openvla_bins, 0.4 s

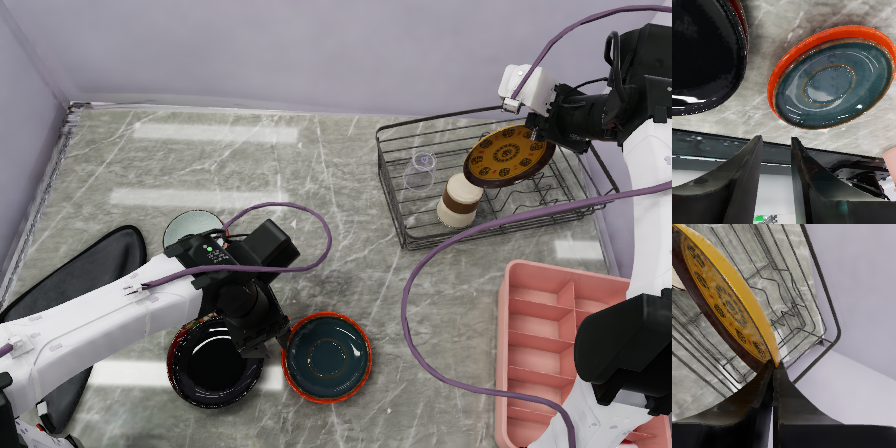R 315 -146 732, -35 -17 92, 28 -96 -7, 4. L -97 181 728, 12 44 89, 89 -45 10, 26. Camera 827, 2 -49 -87

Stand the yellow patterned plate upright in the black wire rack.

151 108 154 143 145 97 0 128 128 128 128 127 128 75
